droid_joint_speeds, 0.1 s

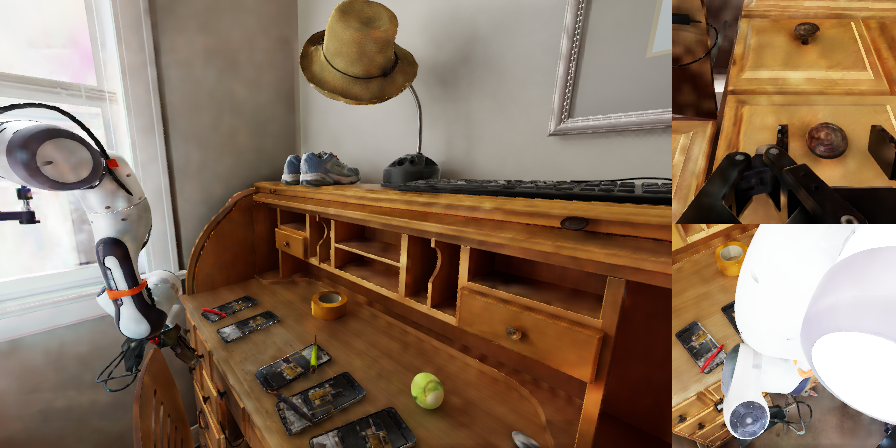R joints 8 54 9 -108 -123 158 143, 568 178 64, 51 -11 -85, 21 98 0, 59. Camera 232 -642 638, 78 60 -19, 61 -79 0

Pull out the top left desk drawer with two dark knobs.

[-0.03, 0.01, 0.02, 0.00, -0.10, 0.00, 0.10, 0.78]
